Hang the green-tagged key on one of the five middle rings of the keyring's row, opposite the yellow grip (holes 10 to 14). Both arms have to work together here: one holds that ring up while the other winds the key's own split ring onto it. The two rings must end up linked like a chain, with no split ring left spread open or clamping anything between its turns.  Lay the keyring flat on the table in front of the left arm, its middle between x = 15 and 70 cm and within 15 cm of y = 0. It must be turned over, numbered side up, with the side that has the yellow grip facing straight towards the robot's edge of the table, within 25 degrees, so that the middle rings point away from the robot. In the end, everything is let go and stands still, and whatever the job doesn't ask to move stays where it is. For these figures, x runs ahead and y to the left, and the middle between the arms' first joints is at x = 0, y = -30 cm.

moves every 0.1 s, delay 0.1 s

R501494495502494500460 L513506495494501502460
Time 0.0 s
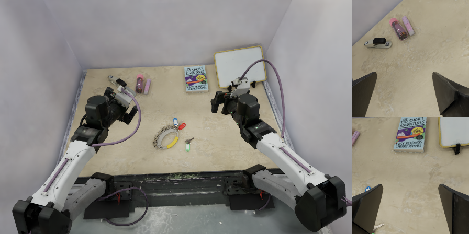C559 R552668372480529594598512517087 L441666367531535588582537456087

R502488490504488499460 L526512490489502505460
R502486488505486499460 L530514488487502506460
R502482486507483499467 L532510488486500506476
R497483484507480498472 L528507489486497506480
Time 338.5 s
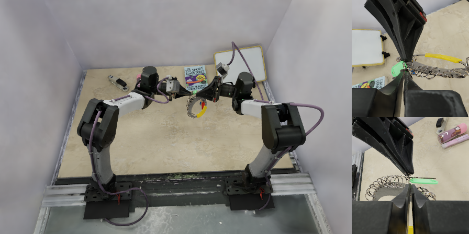C559 R521672386403502524523536591002 L516670381600503494493535406002

L503505502499506488500
L503504502499505488500
L503504502499505489500
L502504502498504489500
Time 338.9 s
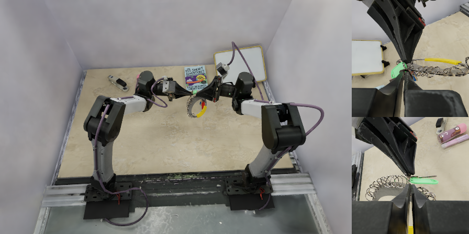C559 R521672386403502524523536591002 L516670382599493489492535407002

L503504502498502492500
L503503502499501495500
L504501502499501497500
L503501503
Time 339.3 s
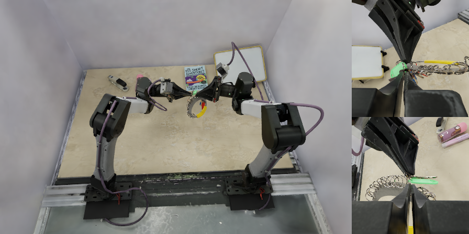C559 R521672386403502524523536590002 L516670381598487487492534406002

L504501503
L503501504
L503501504
L502501503
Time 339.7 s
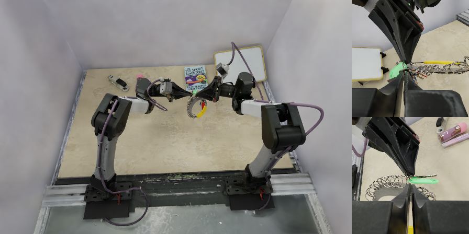C559 R522672386403502524523536590002 L516670381598486485491535407002

L501502503
L501501502
L501501502
L501502502
L501502502
L501501502
L501501502
L501501502
L501501501
hold
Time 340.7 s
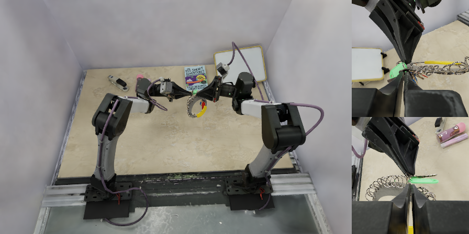C559 R522672386403502525524536590002 L516670382598486486492535407002

hold
hold
hold
hold
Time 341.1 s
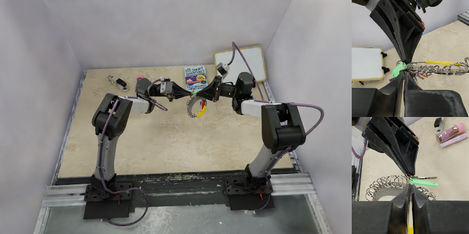C559 R522672387403502525524536590002 L516671382598486486492535407002

hold
hold
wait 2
L500500500500500500514
L500500500500500500509
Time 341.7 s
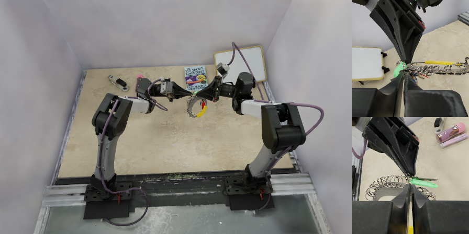C559 R522672386403502525524536590002 L516671382598486486492535407004

L500500500500500500506
hold
hold
hold
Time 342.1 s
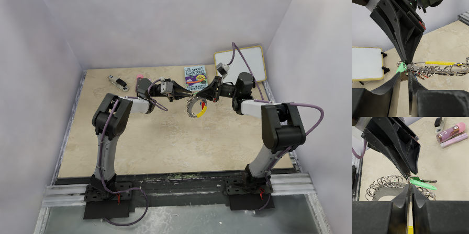C559 R522672386403502525524536590002 L517671382598486486492535407011

hold
L498501500
L497501500
L497501500500498504500
L496500500500496507500
L497499499500494512500
L496491497502492514500
L498486496503490517500
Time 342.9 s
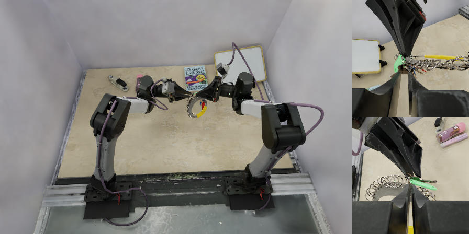C559 R522672386403502525524536590002 L516673383599494491493532405011

L498491495503489519500
L499500496501489522500
L498502498500488524500
L497500499501488525500
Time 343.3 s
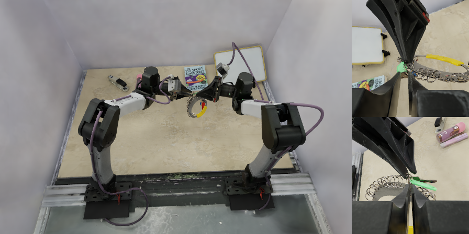C559 R522672386403502525524536590002 L517672383599513502497532405011

L496497496501488526500
L495492495502488526500
L495490495502488526500
L496489494501489525500
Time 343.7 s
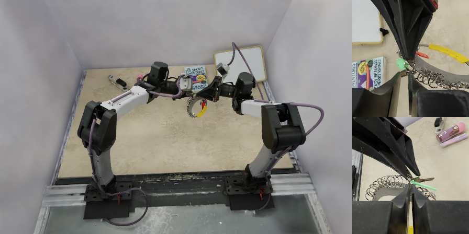C559 R522672386403502525524536590002 L517674384591538513501530405011

L496489493501489524500
L497491494500490523500
L498499496499490523500
L496509499497490523500
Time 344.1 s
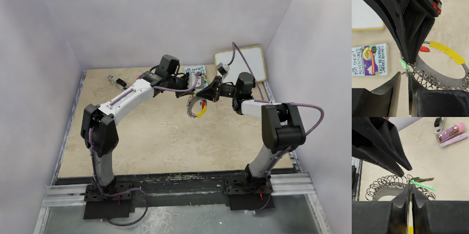C559 R522672386403502525524536590002 L519667382580556523503533406011

L493516500496490522500
L492516500496491520500
L493510499497492517500
L494504499498494511500
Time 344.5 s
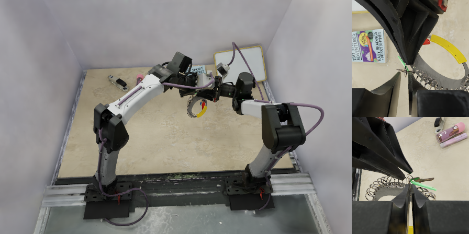C559 R522672386403502525524536590002 L518670383565571527504532405011

L495503498498496506500
L495502498498498503500
L498500500
hold
